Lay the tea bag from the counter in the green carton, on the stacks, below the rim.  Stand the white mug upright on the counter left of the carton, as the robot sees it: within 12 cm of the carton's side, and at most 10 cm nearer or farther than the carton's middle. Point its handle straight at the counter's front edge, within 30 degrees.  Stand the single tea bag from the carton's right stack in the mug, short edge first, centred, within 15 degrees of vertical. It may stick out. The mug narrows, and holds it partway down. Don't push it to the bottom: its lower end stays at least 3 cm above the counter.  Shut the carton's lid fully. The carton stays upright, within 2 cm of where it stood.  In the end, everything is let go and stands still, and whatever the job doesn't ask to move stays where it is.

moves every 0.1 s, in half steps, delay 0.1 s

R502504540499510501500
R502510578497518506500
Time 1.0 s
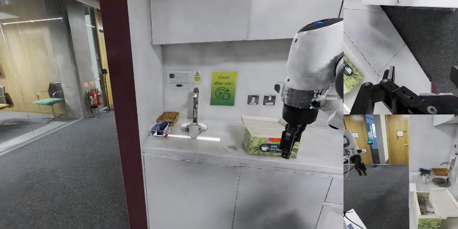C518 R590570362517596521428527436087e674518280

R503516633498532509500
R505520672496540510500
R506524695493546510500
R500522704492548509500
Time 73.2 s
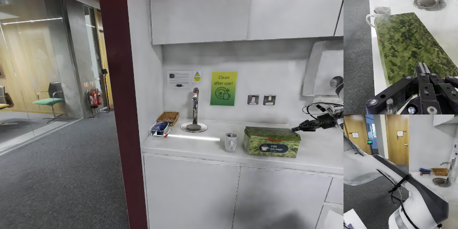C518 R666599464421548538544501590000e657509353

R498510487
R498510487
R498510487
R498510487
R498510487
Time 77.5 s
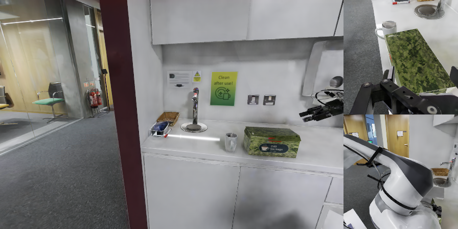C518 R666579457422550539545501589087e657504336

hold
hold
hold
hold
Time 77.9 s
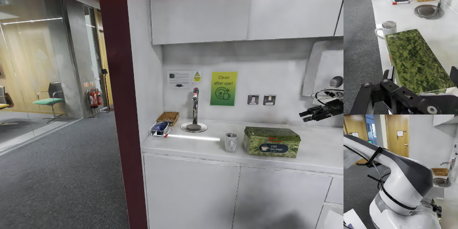C518 R666579457422550539545501589087e657504336

hold
hold
hold
hold
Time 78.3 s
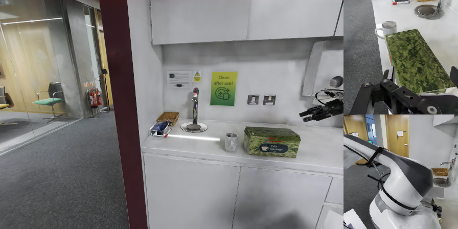C518 R666579457422550539545500589087e658504336

hold
hold
hold
hold
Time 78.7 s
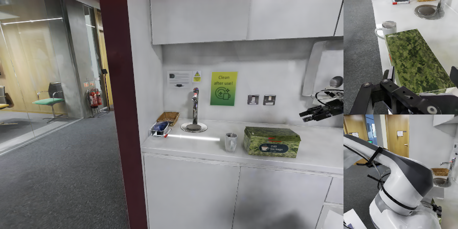C518 R666579457422550539545500589087e658504336

done
